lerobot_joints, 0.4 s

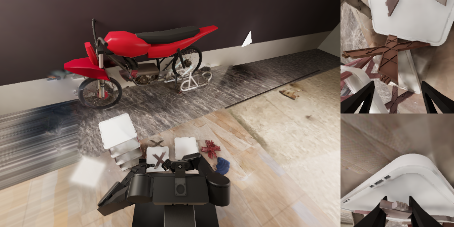R joints -41 -2 116 -60 109 33 -23, 334 90 30, 33 26 -91, -74 66 -8, 32. L joints -10 -41 -24 110 -24 -37 -52, 295 296 179, 56 17 -81, -82 -2 -57, 69. Camera -123 65 1420, 64 -2 -77, -1 -100 2
{"right_j1.pos": -41.0, "right_j2.pos": -1.6, "right_j3.pos": 115.6, "right_j4.pos": -59.8, "right_j5.pos": 108.5, "right_j6.pos": 33.2, "right_j7.pos": -23.1, "right_grip.pos": 32, "left_j1.pos": -9.9, "left_j2.pos": -41.1, "left_j3.pos": -23.7, "left_j4.pos": 110.4, "left_j5.pos": -24.1, "left_j6.pos": -37.1, "left_j7.pos": -51.6, "left_grip.pos": 69}

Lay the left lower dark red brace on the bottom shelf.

{"right_j1.pos": -40.8, "right_j2.pos": -1.6, "right_j3.pos": 115.9, "right_j4.pos": -58.6, "right_j5.pos": 108.8, "right_j6.pos": 33.1, "right_j7.pos": -23.0, "right_grip.pos": 0, "left_j1.pos": -9.5, "left_j2.pos": -41.3, "left_j3.pos": -23.4, "left_j4.pos": 111.1, "left_j5.pos": -24.4, "left_j6.pos": -36.6, "left_j7.pos": -51.6, "left_grip.pos": 70}
